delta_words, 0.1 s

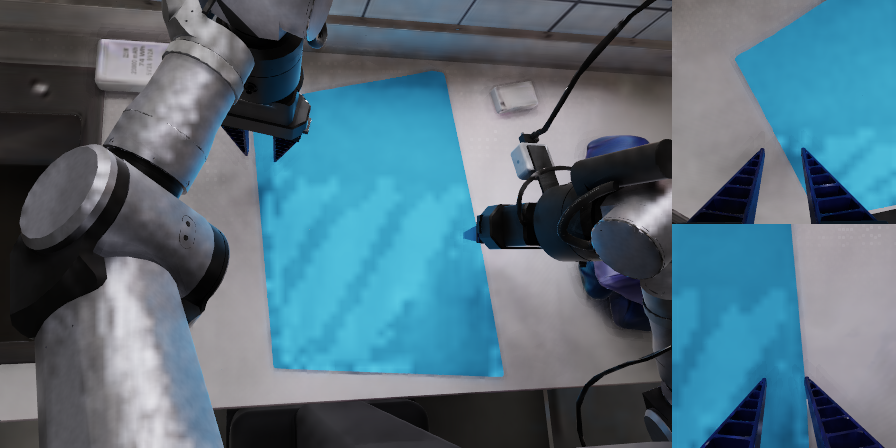R 335 686 154, -19 96 19, 98 18 7, 39. L 20 687 258, 6 98 -17, 98 -10 -19, 39. Camera 724, 17 96 22, 98 -18 0

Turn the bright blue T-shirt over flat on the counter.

R right 3 down 4 away 1 tipaway 0 close 1 L right 1 down 2 tipaway 0 close 1
